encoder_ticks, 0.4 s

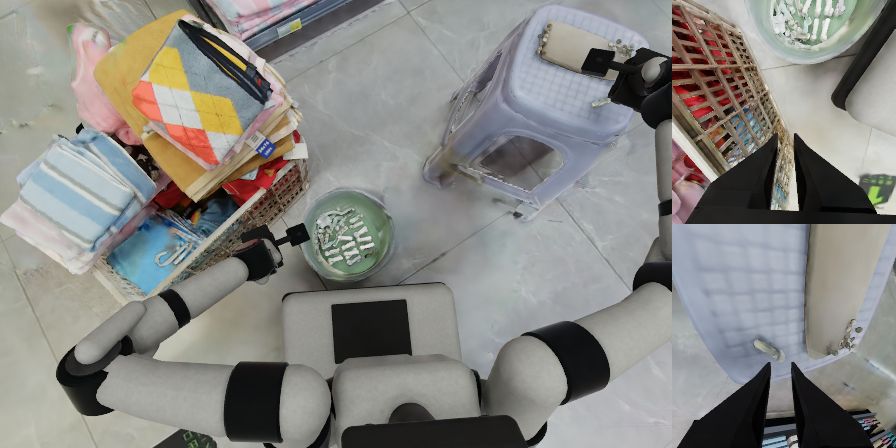R joints -53 64 -30 -77 -16 24 -74, 535 -528 520, 31 -18 -93, 82 -45 35, 23. L joints -61 74 -90 -127 25 53 -15, 299 243 296, 16 3 -99, -93 -32 -17, 18. Camera 137 86 1249, 22 -2 -98, -8 -100 0
1440,2773,1709,1176,1861,2320,1202,23,1353,2885,1025,602,2338,2652,1881,18

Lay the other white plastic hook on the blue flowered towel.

1421,2799,1687,1122,1883,2364,1185,24,1385,2826,1044,632,2340,2671,1915,17
